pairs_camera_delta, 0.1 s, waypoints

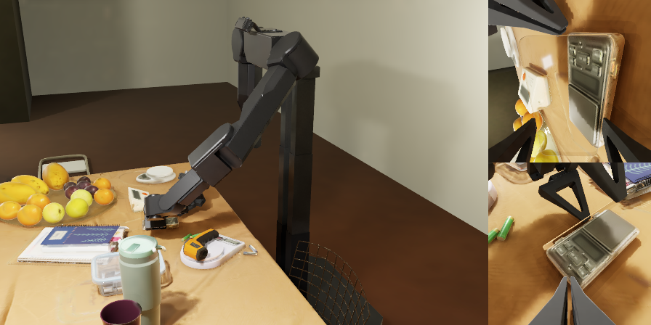R -224 176 1811, -40 74 -55, -89 -15 44, 3. L -299 180 1742, -16 26 95, 10 96 -25, 62. Base. Camera 817, 0 -94 -34

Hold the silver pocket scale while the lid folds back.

R: position x=-1 y=+4 z=-4 rotation rx=+0.0 ry=+0.0 rz=-0.2 grip=+1 | L: position x=-1 y=+0 z=+0 rotation rx=-0.3 ry=+0.4 rz=+0.4 grip=-2 | base forward=+0 left=+0 turn_left=+0.0
